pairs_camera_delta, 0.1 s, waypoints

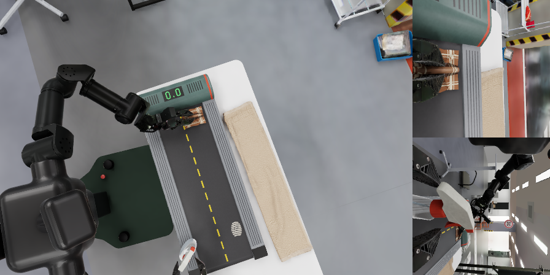R -82 487 1179, -27 -95 17, 96 -27 4, 70. L -68 -100 1417, 76 -15 63, 29 95 -11, 12. Camera 1477, 1 -12 -99

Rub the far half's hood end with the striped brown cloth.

R: position x=+0 y=-1 z=-1 rotation rx=+0.3 ry=-0.2 rz=-0.1 grip=-1 | L: position x=+8 y=+18 z=-22 rotation rx=+0.1 ry=+1.2 rz=+2.0 grip=-12
